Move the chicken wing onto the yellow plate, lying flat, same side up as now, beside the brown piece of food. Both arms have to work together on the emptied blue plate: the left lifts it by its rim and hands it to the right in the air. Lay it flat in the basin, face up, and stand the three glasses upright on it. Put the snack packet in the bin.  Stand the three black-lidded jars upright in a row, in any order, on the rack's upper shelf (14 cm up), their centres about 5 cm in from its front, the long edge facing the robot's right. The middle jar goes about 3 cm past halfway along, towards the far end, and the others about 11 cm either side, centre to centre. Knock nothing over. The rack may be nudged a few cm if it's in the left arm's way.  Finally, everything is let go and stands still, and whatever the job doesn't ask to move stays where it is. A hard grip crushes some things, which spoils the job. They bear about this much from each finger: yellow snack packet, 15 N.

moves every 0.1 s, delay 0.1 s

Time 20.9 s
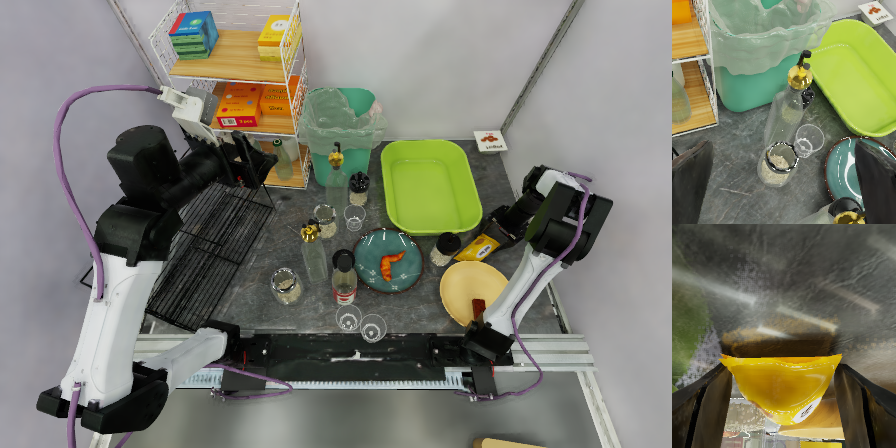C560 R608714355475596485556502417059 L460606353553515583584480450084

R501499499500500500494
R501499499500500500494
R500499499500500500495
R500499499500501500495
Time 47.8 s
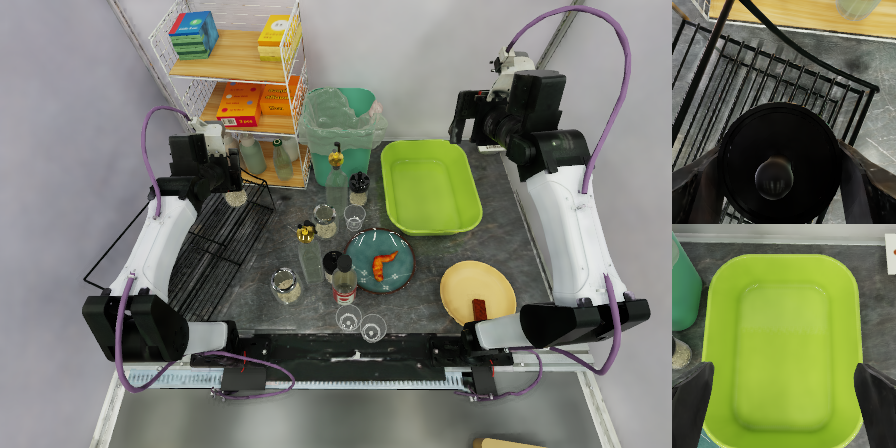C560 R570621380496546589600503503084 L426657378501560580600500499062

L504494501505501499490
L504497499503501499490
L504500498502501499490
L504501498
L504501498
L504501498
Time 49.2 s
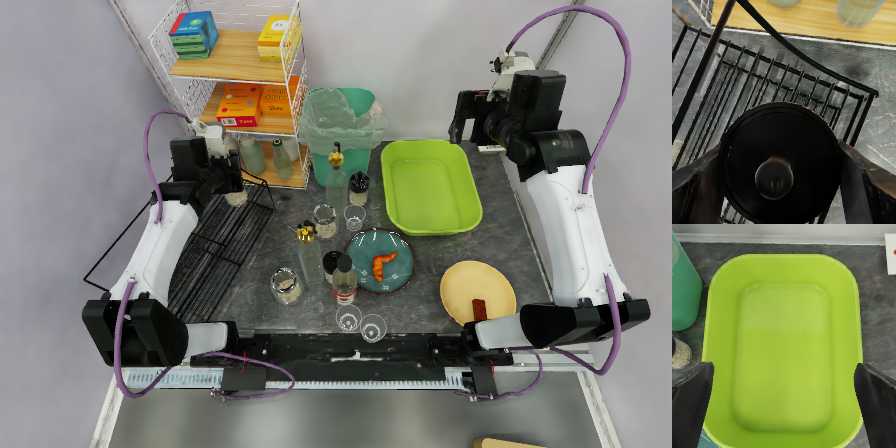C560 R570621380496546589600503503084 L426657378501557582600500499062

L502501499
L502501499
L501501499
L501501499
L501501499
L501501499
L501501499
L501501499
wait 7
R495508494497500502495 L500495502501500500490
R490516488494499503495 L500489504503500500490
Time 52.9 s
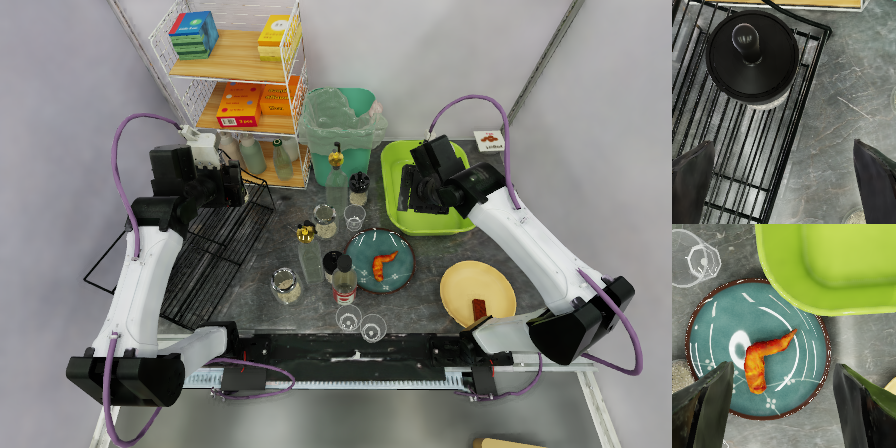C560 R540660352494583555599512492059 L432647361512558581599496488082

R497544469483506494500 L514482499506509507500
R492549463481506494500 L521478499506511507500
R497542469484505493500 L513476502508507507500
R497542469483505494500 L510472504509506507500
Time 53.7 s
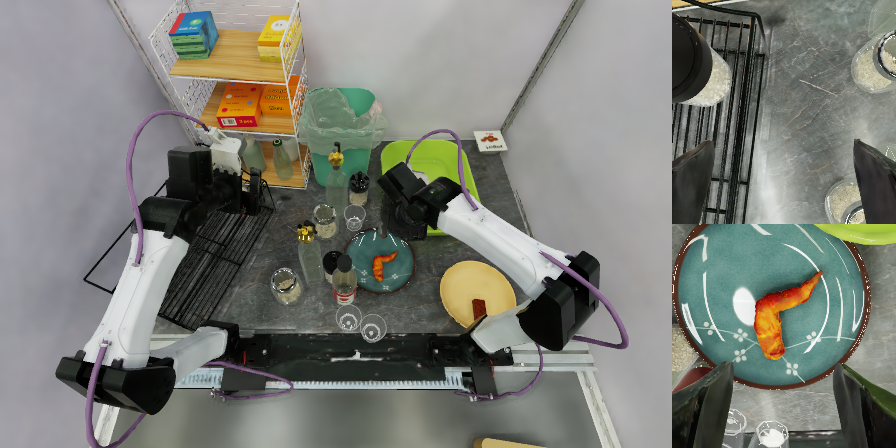C560 R531678341497593536598509484059 L445646357526560576595497470082

R495537467484503497500 L500475508510501506500
R494538465483503496500 L500475509510501506500
R497532470486502496500 L497475509510500506500
R499528474488503496500 L494476511510499506500
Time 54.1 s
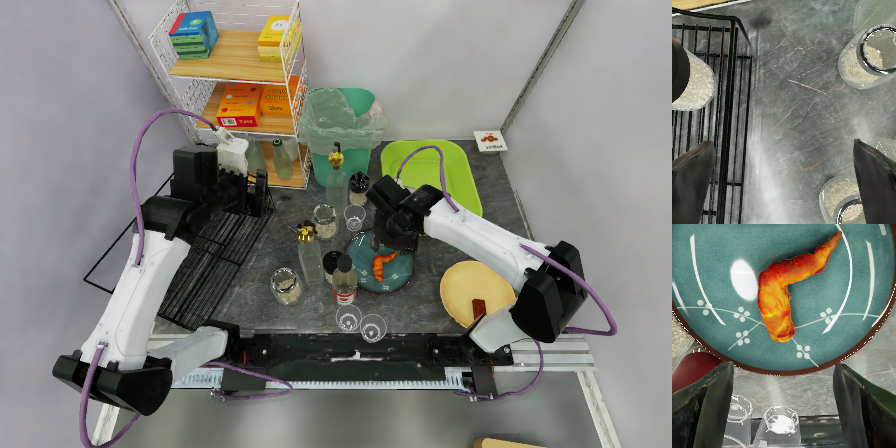C560 R527685336497597526598508482059 L448645356528559575594498466082

R501525476489503495500 L492478511509498505500
R502524476489503494500 L491479512509498505500
R503524477489502493500 L492479512509498505500
R505522478490502493500 L492479512509497505500
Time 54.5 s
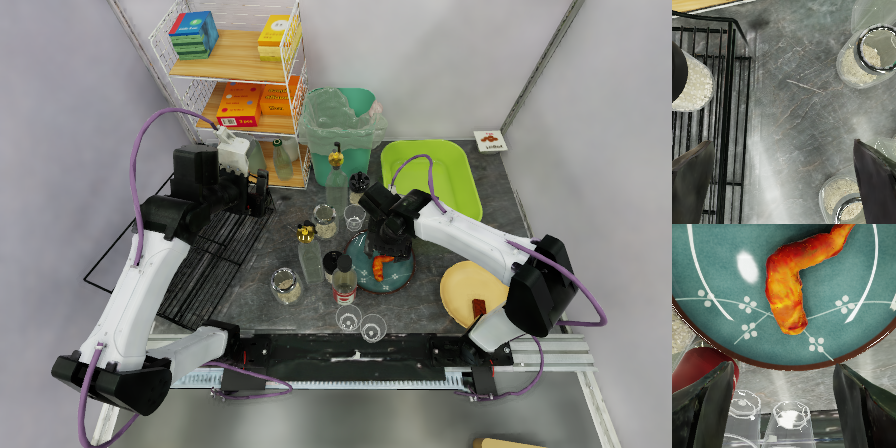C560 R524689333497598521598508479059 L448644356528559576594499466082

R508518480492501494500 L493481511508497504500
R509517480492501494500 L495488509506498503500
R509518480492501493500 L498494507504499502500
R508518479492501492500 L500497505
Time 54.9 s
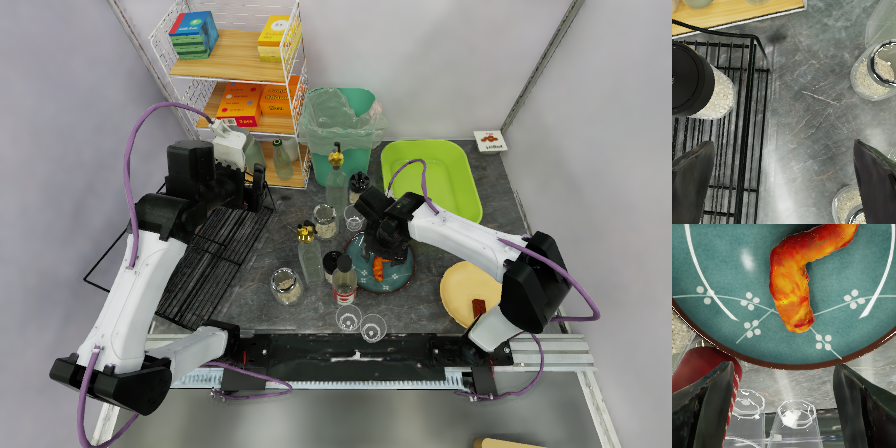C560 R523691332497598520597507478059 L446640358524556580595505468082

R508519479492501492500 L501498503
R510517481492501492500 L501499501
R513514483493501493500
R514512484494501493500
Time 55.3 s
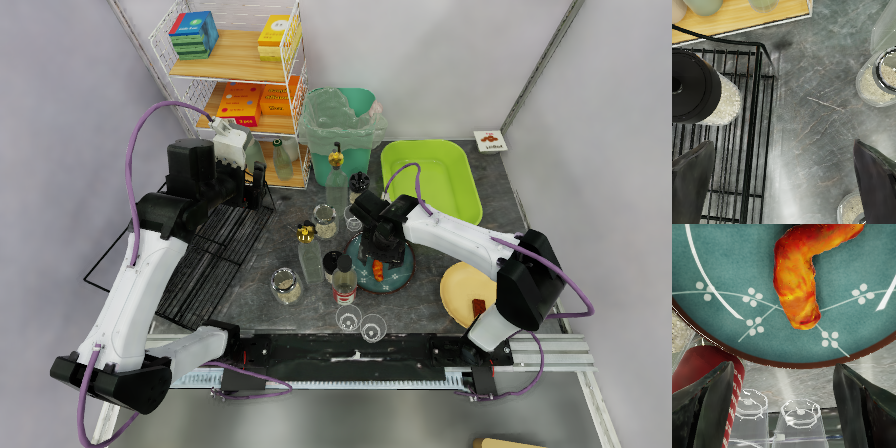C560 R521693331498598518597506478059 L446639358523554581595506468082

R514512484494500493500
R514512484494500493500
R514512484494500493500
R513510485494500494500
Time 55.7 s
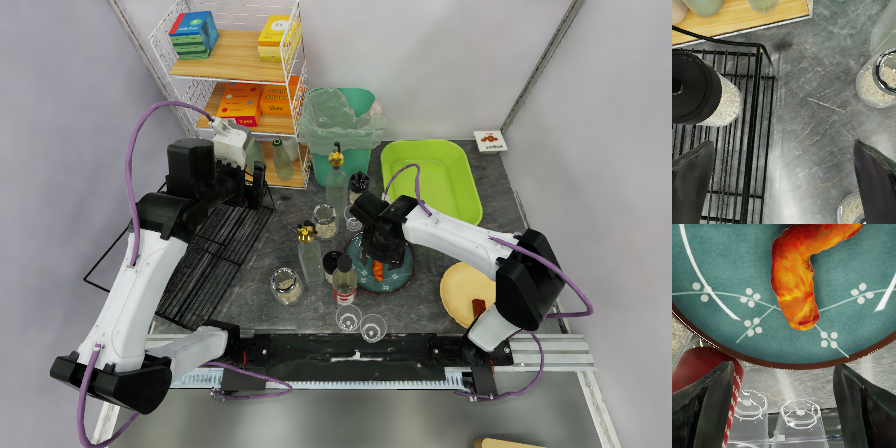C560 R522694330499599517597505477059 L446639359523554581595506468082

R510506489496500495500
R507503493497500496500
R505501496498500497500
R503501498
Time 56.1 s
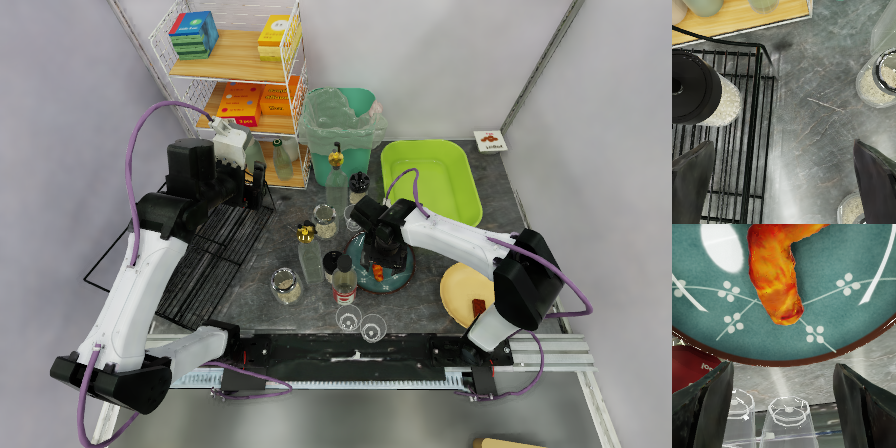C560 R524696327503599513597500477059 L446639359523554581595506468082

hold
R500498502
R500498502
R499498502
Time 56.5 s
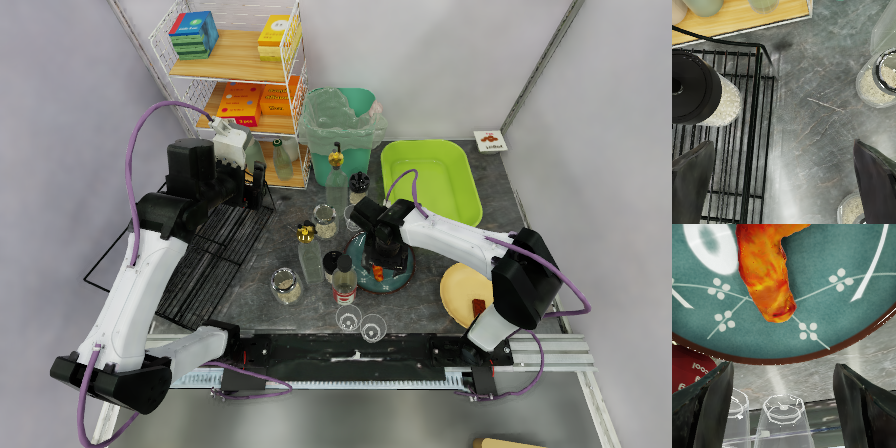C560 R525696327504599512597499477059 L446639359523554581595506468082

R499498503
R499498503
R499498502
R499498502
R499498502
R499498502
R499498502
R499499502
R499499502
R499499502
R498507503
R497515503501501501500
R497523504
R499530503
R501532501
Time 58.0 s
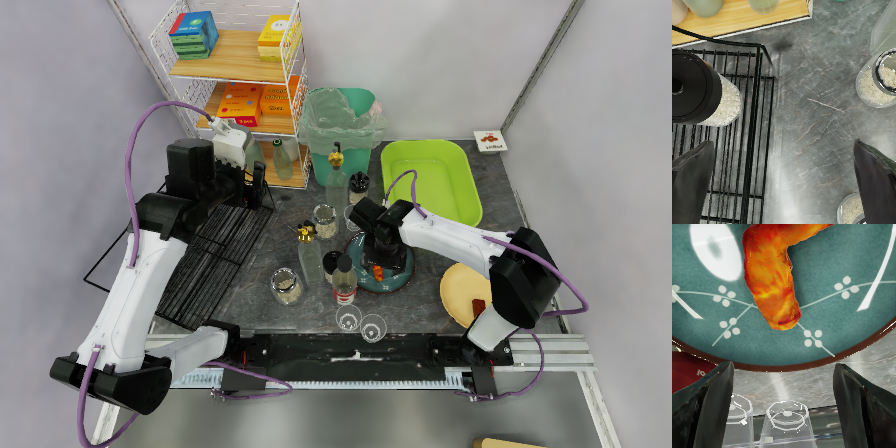C560 R524699328504599513597499477059 L446639358523554581595506468082

R502525500
R501520501
R501518501
R502519500
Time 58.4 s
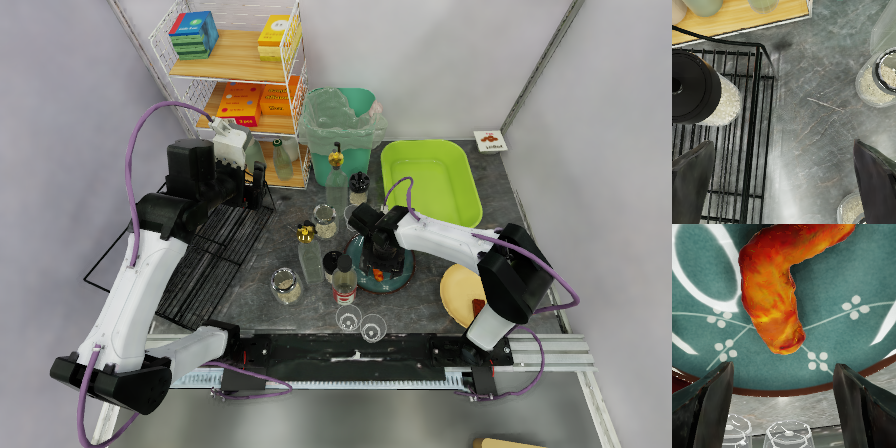C560 R523703328503599514597500477059 L446639358524554581595506468082

R504520499
R504519498
R504519498
R504518499
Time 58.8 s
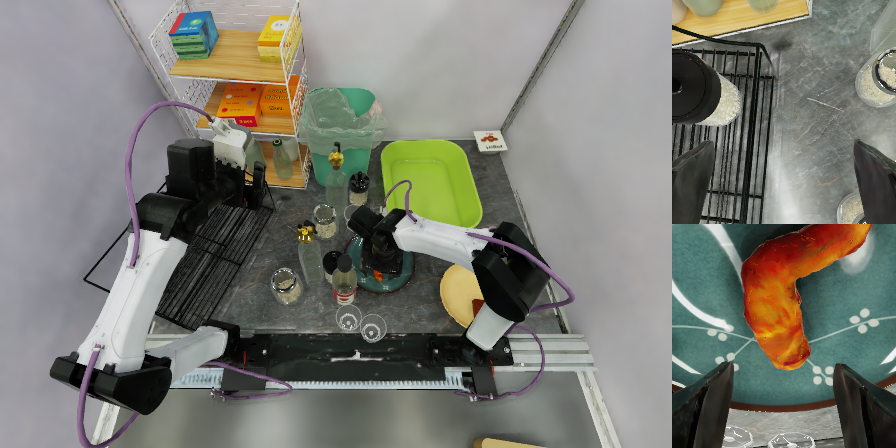C560 R523706328503599514597500477059 L446639358524554581595506468082

R505515498
R505512498
R505510498
R506509497
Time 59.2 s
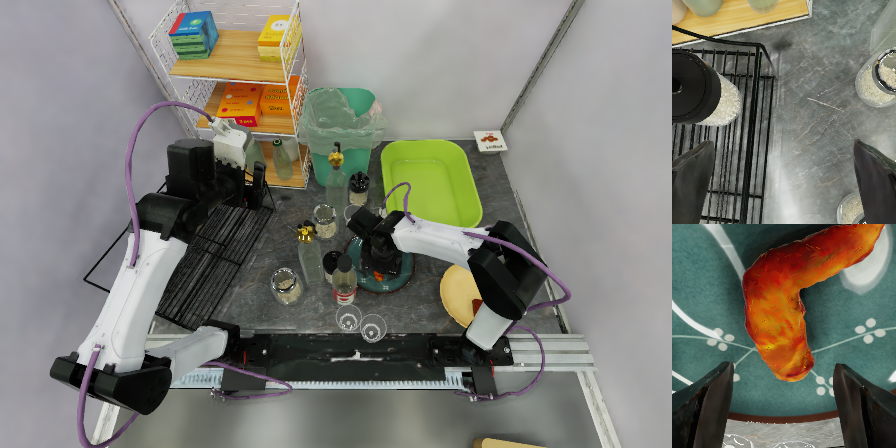C560 R523708329503599514597500477059 L446639358524554581595506468082

R506510497
R506509497
R506508497
R503505499
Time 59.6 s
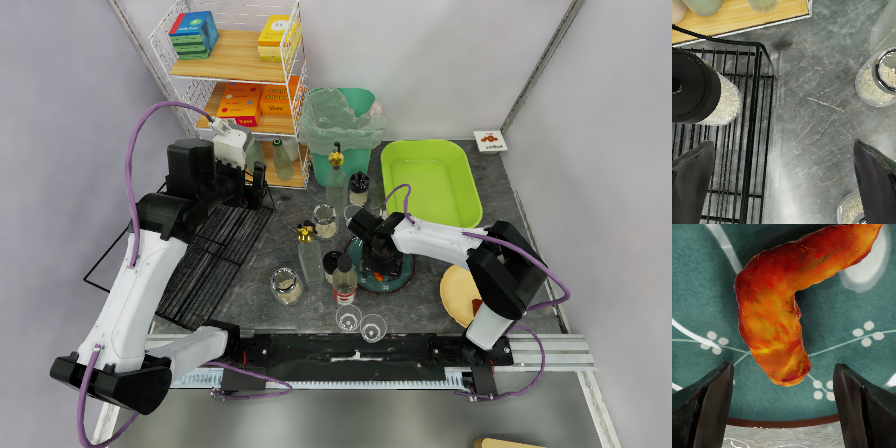C560 R523710328504599513597500477059 L446639358524554581595506468082

R502502500
hold
hold
hold
